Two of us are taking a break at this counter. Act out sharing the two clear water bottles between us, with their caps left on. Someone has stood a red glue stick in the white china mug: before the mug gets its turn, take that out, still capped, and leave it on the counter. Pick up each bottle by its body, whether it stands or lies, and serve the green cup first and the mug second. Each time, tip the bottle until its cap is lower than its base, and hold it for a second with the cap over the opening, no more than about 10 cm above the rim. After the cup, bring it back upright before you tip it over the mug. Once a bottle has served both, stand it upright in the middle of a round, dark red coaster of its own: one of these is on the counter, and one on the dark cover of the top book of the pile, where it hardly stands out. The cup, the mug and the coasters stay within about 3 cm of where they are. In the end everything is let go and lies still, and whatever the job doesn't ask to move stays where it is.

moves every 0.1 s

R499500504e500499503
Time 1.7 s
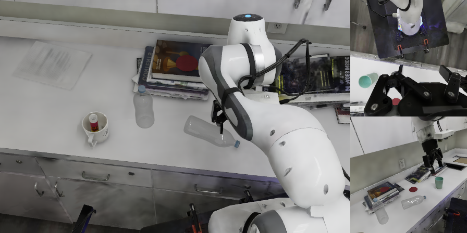C554 R545738409503595469400503497088e559665313

R494499515502501497500e499495512
R486499531504503494500e496490526
R474498552506504490500e493484544
R460499571508505486500e488480564
R443503586510506485500e482480581
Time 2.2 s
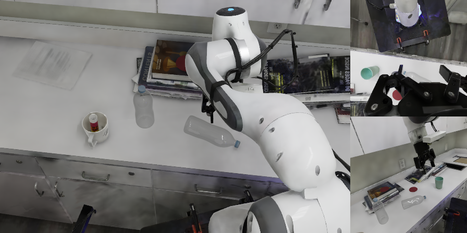C554 R537739421509597476401510502088e557662321

R424511596512506485500e475483595
R404520600513506488500e466490605
R427517574509504492500e472495582
R413524570509504494500e466503583
R397531568511505498500e461512584
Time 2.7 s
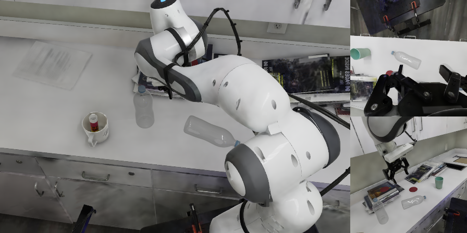C554 R506746449519598490402520509088e548659350

R371539566514506501500e452521588
R399532547509504501500e462519568
R391539538508505503500e457527567
R387543531507506506500e455533563
R375547524507507509500e451540561
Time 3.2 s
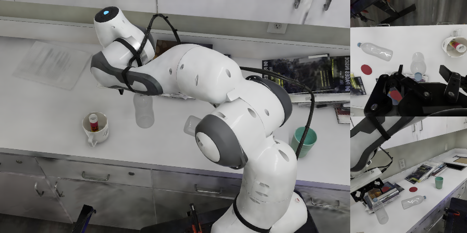C554 R464761462514599501402513517088e534666372

R407536516505505507500e462533546
R412536510503505507500e463535541
R422532508503506508500e467534534
R428527506503506508500e470532529
R444521504502505506500e476526522
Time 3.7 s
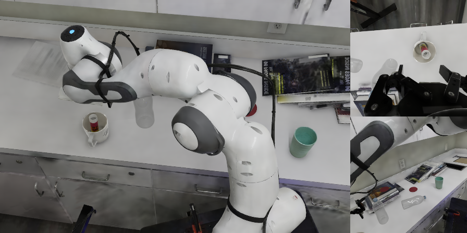C554 R433775461504600503403503522088e522676385

R465512505501503503500e484518515
R482504508501502502500
R492498510
R496496509
R497496507
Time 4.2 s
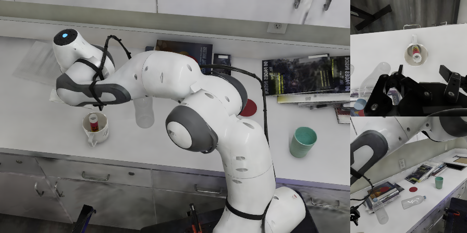C554 R427778462501600503403501524088e519680388

R498497506
R499499505
R499500503
hold
hold
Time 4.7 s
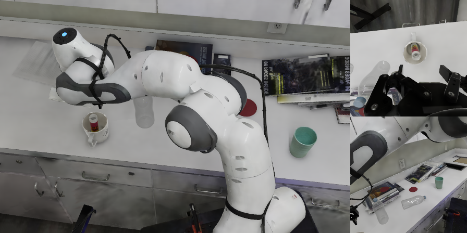C554 R426777463501600504403500525088e519680388

hold
hold
hold
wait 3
R502507499499499500466
R503515498499498500466
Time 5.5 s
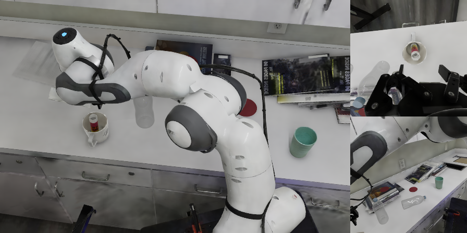C554 R426778463501600504403500525080e518681389

R503529498497495500469
R503541497496493500480
R502548498497492501491
R501550499498493502500
R500542499499494502500
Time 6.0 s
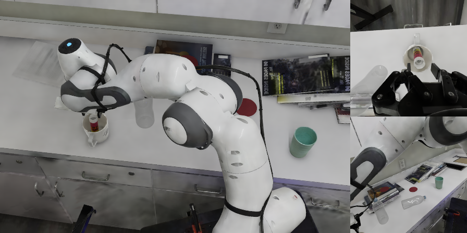C554 R427792463502600500402502520055e517685393

R500533499500496502500
R500521499500497501500
R500513499501497501500
R501507500
R501503500
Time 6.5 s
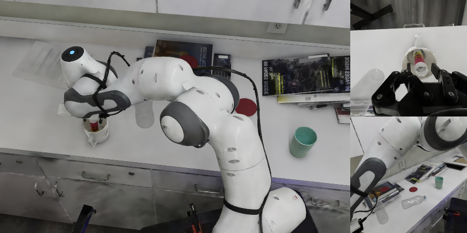C554 R427799462502600499402502519055e516688395

R501502500
R501502499
R501502499501498501460
R501502499501498501460
R502502499501498501460
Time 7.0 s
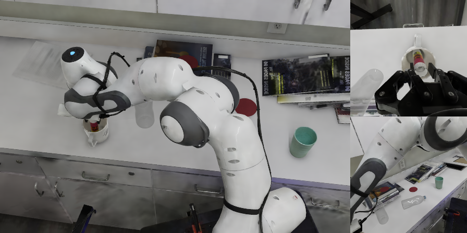C554 R426799462501600500402501518036e516688395

R503501499500499500460
R503499500500499500469
R503499500500500500470
R503499499500500500470
R503499499500500500470
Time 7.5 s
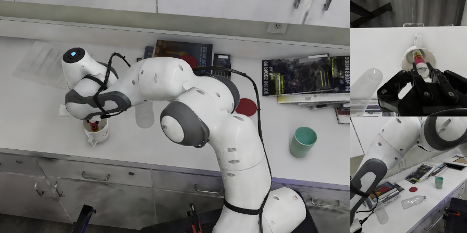C554 R427800463500600500401500517030e516688395

R502499498
R501499498
R500499498
R499499498
R500490500
R500482501
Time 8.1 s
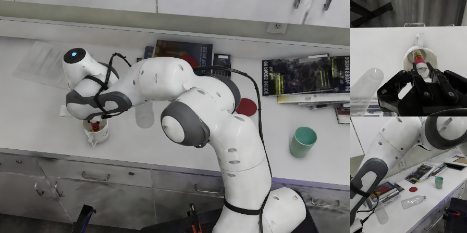C554 R427799463501600501401501516030e516687395

R502462504
R505445505
R509428507
R510418507
R506439504
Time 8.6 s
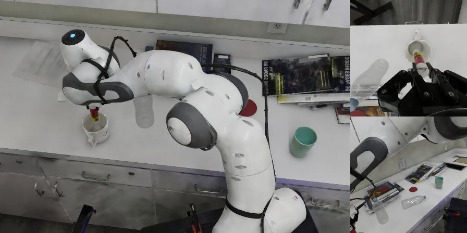C554 R429779466500600503401499517030e520681390

R503463501
R500487498497500499490
R498500498496500499490
R497502498496500499490
R497501499496500500490
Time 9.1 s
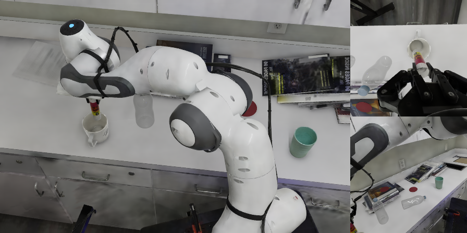C554 R431773465501600502401500516030e521679388

R496500500497500500490
R496499502
R496499503
R497499502
hold
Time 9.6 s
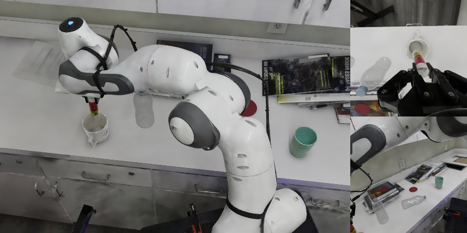C554 R430773466501600500401501516030e521680390

hold
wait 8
R504500506501502500490
R506499513502503500490
R511501527503505499490
R515502539504507499490
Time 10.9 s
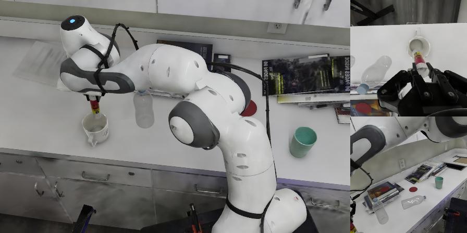C554 R431773469501600500402501518030e521681391

R517508546505508499490
R517516549505508498490
R515527546505508498490
R512535542506508498490
R507542535507509499490
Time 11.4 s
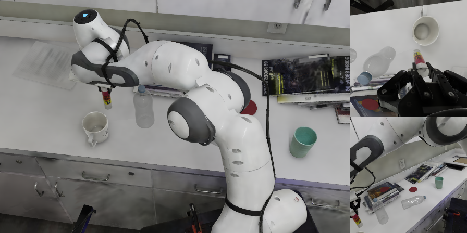C554 R440779482503600503404502527030e521685396

R503545529508509499490
R499535522507507500490
R498531516506506499490
R497527512506505499490
R497525510507505499490
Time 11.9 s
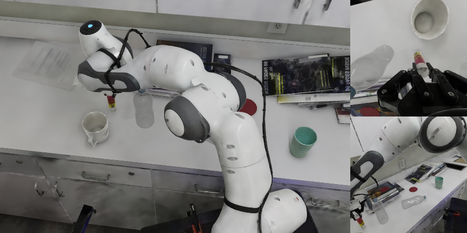C554 R441792487504600505406502534030e519690400

R496521509507504499490
R497520508506503500490
R498517507505502500490
R499516507505501500490
R499515507505501500490
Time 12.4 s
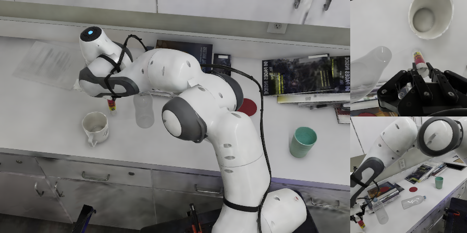C554 R441797487504600506407502536030e518693401

R499512506505501500490
R498512506505501499490
R498512506505501499490
R498512506505501499490
R498510506505501500490
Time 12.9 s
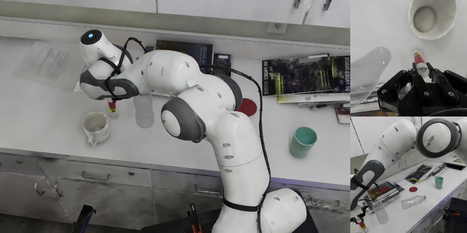C554 R441800487505600506407502536030e517694401

R498507506505501500490
R498505506505501500490
R499504506505501500490
R499504506505501500490
R499504504504500500490
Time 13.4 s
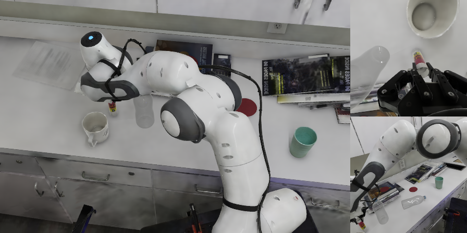C554 R440801489504600509407501536030e517694401

R500503501
hold
hold
hold
hold
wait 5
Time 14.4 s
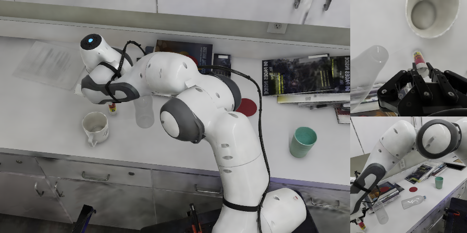C554 R440802489504599511407500536030e517694401

hold
hold
hold
hold
hold
R499499500499500500540
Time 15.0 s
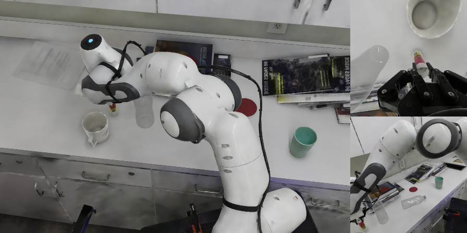C554 R440802489504599511407500536030e517694401

R499499500499500500540
R499499500499500500540
R499499500499500500540
R499499500499500500540
R499499500499500500530
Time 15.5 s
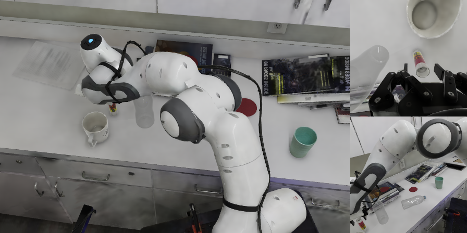C554 R440802489504599511407500536073e517694401

R499499500499500500520
R499499500499500500510
hold
hold
hold
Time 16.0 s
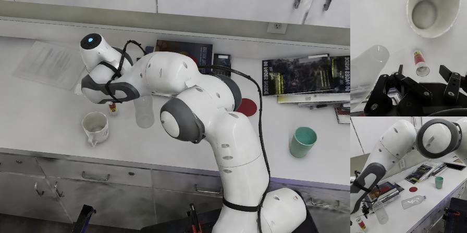C554 R441801489505599511407500536088e517694401

hold
R499502499
R499502500
R499502500
R499494499
R498486499
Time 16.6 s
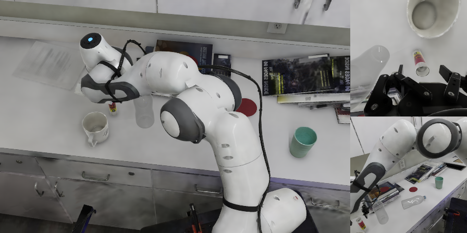C554 R440801489505599510407501536088e517693401

R498469497502501499500
R498453495503501498500
R501452484510502494500
R503457473517504490500
R509475462523505487500
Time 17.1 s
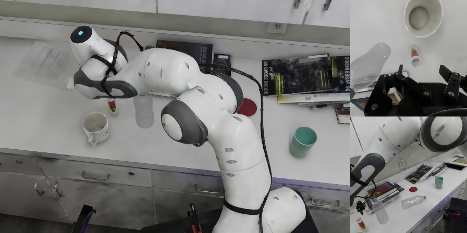C554 R438788486509598518407501537088e517688395

R516491454526505485500
R524502454527503486500
R528507458528501488500
R534507463528499490500
R536506467528497492500
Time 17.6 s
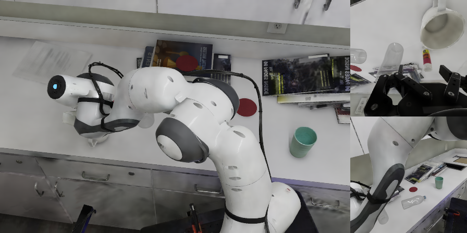C554 R444789471529584546410509542088e513679381

R539504470528496493500
R539502473527494495500
R530500479519495497500
R530497482517495498500
R528494486517495498500
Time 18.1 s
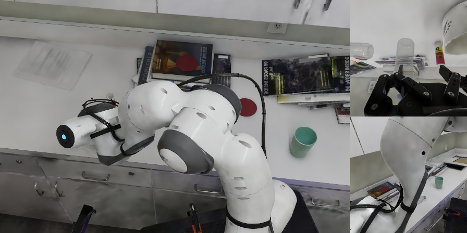C554 R454791464534565568409506540088e514674373

R527493488517495497500
R520495488513496498500
R517495489511496499500
R514494491510495500500
R514495492510495500500
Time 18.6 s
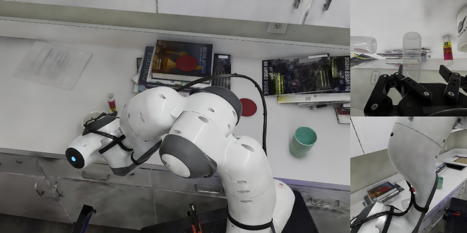C554 R461791462535553577408504539088e514673371

R514495492509495500500
R513496491509495500500
R512496492508495500500
R511496492508495500500
R508497493506496501500
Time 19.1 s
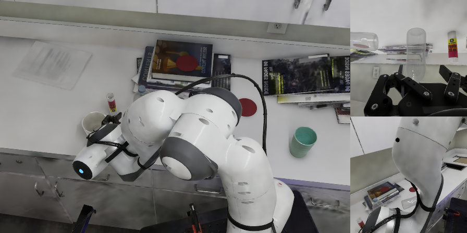C554 R465790461534545582407503537088e514672369

R505497493504496501500
R502497494502496502500
R501497495502496502500
R501497495501496502500
R501498495501496501500
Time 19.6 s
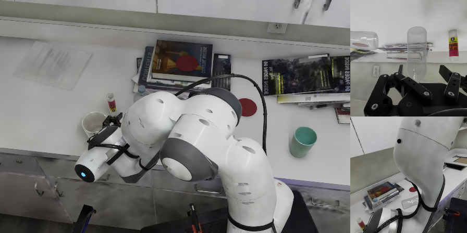C554 R465790461534543584407502536088e514672369

R501499495500497501500
R500500496
R499501498
R499502500
R499502501
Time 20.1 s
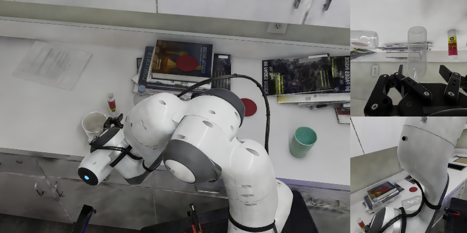C554 R466789460531543585406501534088e516671367

R499502501
R499502501
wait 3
R503507512
R507513523501499500500
R510519535
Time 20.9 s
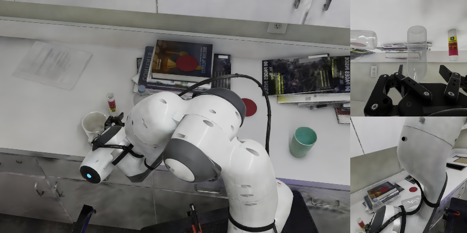C554 R467790462530543585406500533088e516671368

R513525543
R512528546
R509528547
R506526542
R503523537
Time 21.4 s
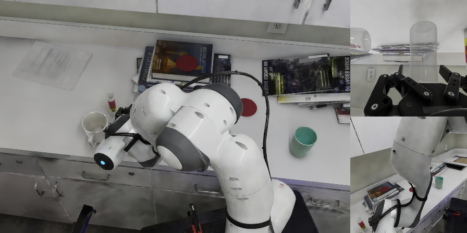C554 R474797477530543585406501533088e513676376

R500519529
R498516524
R496512516
R495509511
R495507508
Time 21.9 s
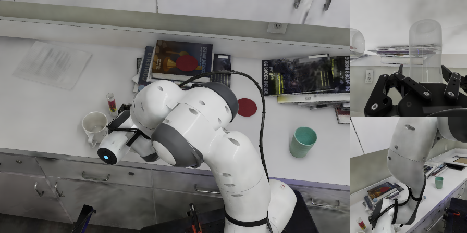C554 R475800482530543585406501533088e512679379

R495506506
R496505506501500500460
R497505505500500500460
R498504504500500500460
R499503502500500500460
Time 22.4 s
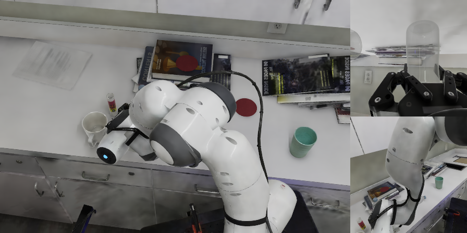C554 R474801484530542585406501533067e511680380

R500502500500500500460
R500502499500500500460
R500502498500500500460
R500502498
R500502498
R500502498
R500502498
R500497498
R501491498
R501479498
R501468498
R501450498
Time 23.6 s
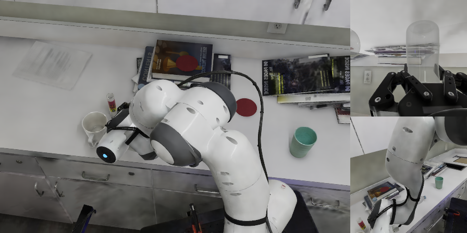C554 R473799484529542586405500533067e511679380

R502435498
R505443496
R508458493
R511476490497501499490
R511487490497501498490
